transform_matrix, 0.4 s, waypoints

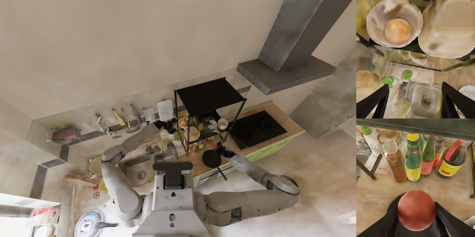R 531 -389 280, 67 40 -63, 51 -86 1, 46. L 679 22 440, 32 -56 -77, -86 -51 1, 71. Camera -57 -39 1540, 62 1 -79, -1 -100 -3
right matrix: 0.532 0.515 0.672 0.531 0.328 -0.857 0.397 -0.389 0.780 0.010 -0.625 0.280; gripper: 0.046
left matrix: 0.392 -0.863 0.319 0.679 -0.658 -0.505 -0.558 0.022 0.642 0.009 -0.766 0.440; gripper: 0.071

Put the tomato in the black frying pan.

right matrix: 0.640 0.492 0.590 0.521 0.365 -0.871 0.330 -0.414 0.676 0.004 -0.737 0.117
left matrix: 0.418 -0.854 0.311 0.759 -0.677 -0.521 -0.520 -0.047 0.606 0.007 -0.796 0.447
